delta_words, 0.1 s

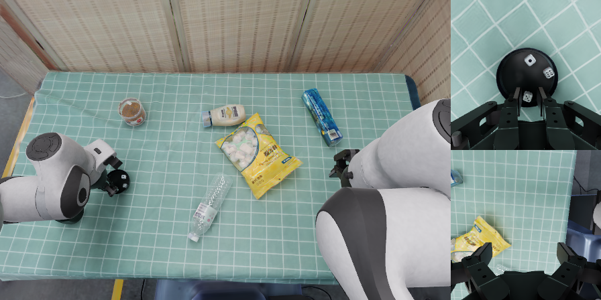R 220 550 117, 0 100 1, 3 1 -100, 85. L -373 828 213, 0 100 0, 77 0 -64, 22. Camera 860, -1 93 37, 100 2 0

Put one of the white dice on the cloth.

L right 1 down 3 away 5 tipaway 0 open 1
